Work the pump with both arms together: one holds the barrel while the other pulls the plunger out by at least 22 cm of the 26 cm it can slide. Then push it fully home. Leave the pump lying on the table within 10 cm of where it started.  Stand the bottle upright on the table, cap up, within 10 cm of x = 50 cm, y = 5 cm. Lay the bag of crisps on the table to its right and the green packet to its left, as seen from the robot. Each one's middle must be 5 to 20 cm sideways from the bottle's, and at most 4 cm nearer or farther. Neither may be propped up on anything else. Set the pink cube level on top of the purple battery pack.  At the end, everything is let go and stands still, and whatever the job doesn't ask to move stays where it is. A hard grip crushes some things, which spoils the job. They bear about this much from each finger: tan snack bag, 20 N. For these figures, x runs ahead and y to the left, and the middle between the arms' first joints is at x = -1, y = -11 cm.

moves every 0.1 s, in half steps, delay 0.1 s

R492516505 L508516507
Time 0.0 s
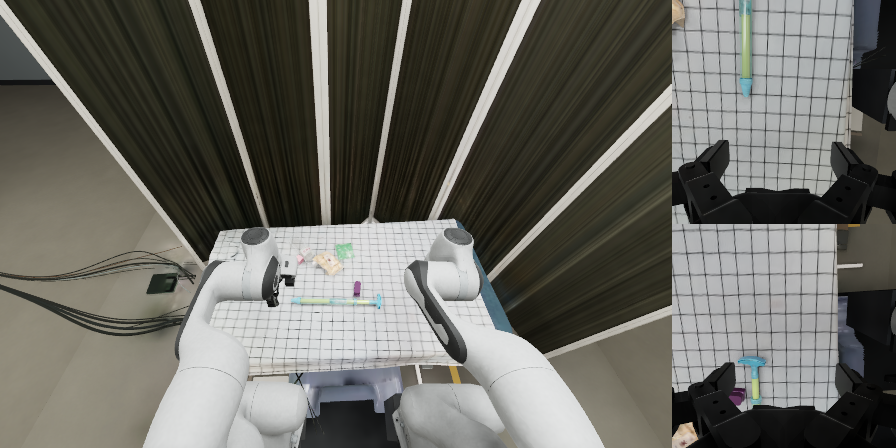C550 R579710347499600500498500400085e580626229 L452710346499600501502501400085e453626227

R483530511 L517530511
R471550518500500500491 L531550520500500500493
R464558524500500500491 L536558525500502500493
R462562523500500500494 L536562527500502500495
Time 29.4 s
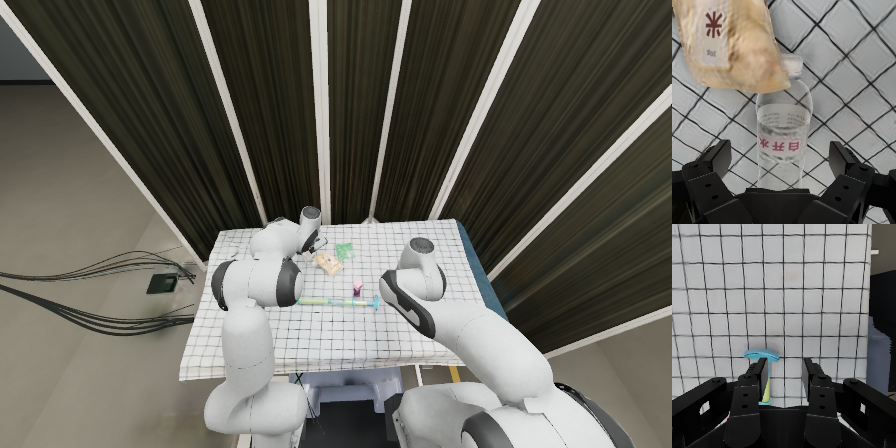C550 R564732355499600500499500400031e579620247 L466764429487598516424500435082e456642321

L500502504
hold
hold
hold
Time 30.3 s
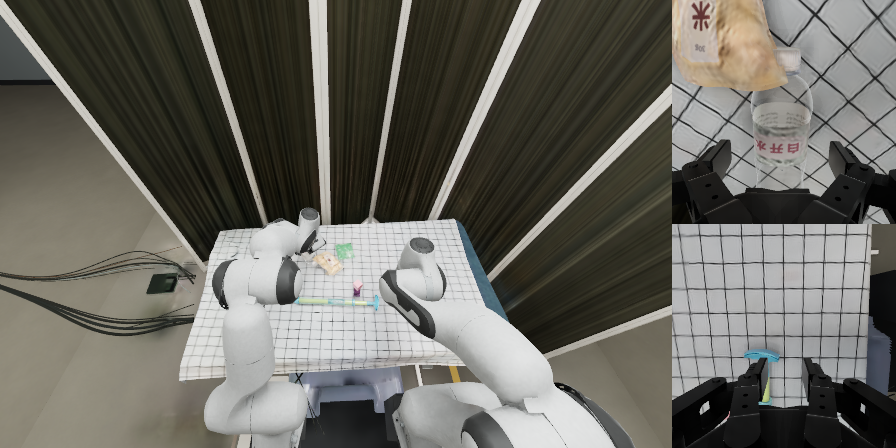C550 R564732355499600500499500400031e579620247 L465769430487598516423500436082e455644323

L495536508
L495528508
L498520506502502502500
L498514504
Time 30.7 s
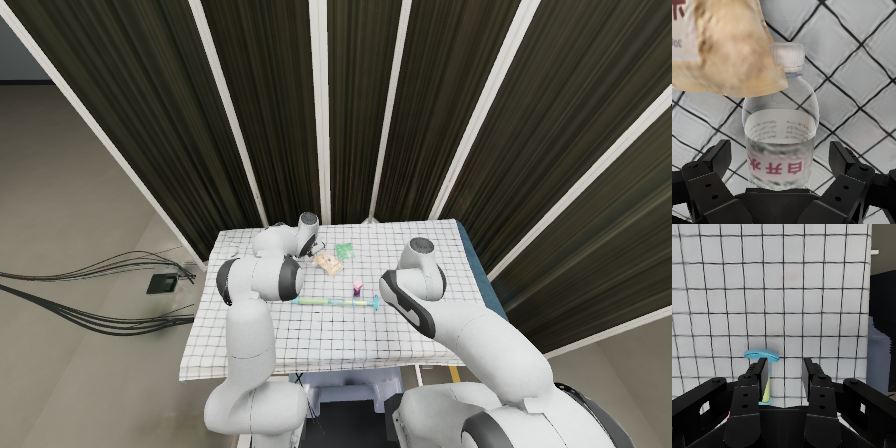C550 R564732355499600500499500400031e579620247 L464776431487598516423500436082e455648327

L500512502
L498514502
L498514504
L500514504
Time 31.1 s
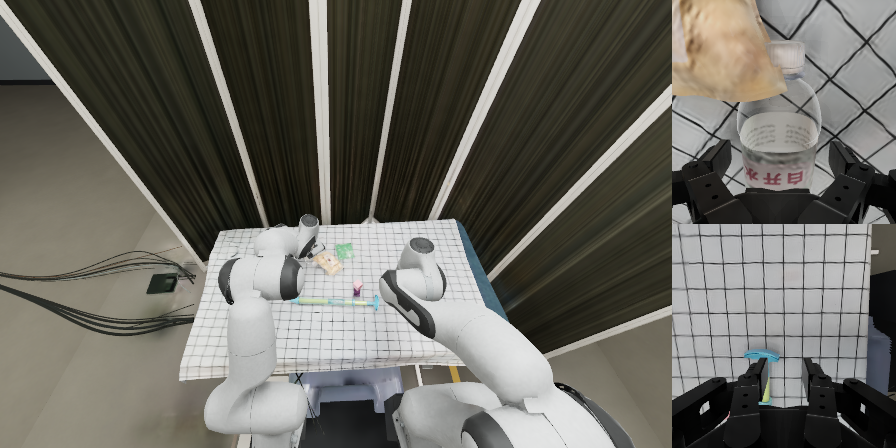C550 R564732355499600500499500400031e579620247 L464779431487598516422500437082e455650328

L500512504
L500508504
L498504502
L500500502
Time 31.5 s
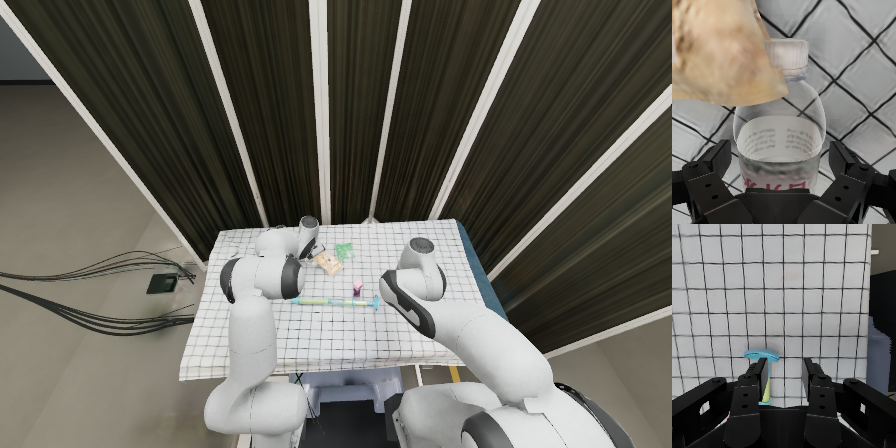C550 R564732355499600500499500400031e579620247 L463781431487598516422500437082e455651329

hold
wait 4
L500500500500500500460
L500500500500500500460
L500500500500500500460
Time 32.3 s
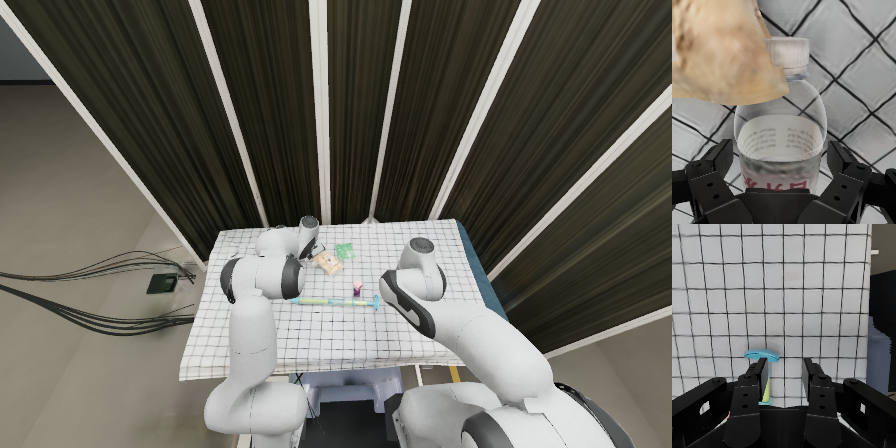C550 R564732355499600500499500400031e579620247 L463781431487598517422500437075e455651329

L500500500500500498460
L500500500500500498460
L500500500498500500460
L485500489498500500460
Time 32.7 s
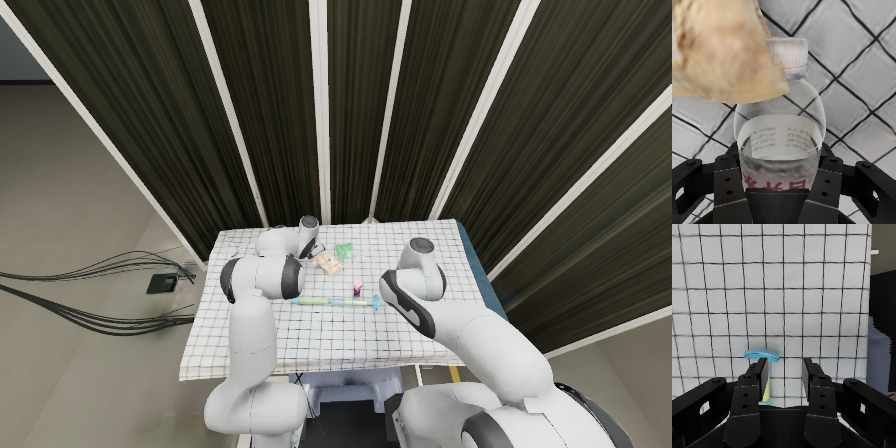C550 R564732355499600500499500400031e579620247 L463781432487598517423500437049e455651329

L471498480498500500460
L456482469496498496460
L452464466494498494490
L474436474487492487490
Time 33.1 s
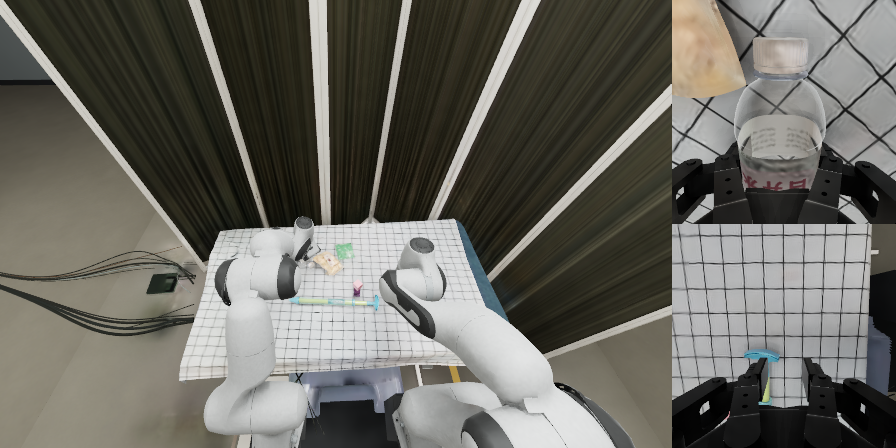C550 R564732355499600500499500400031e579620247 L459780428487598515423500436049e453649328

L495418480481488481490
L513426481476488474490
L509444481476488474490
L506458478476488474490
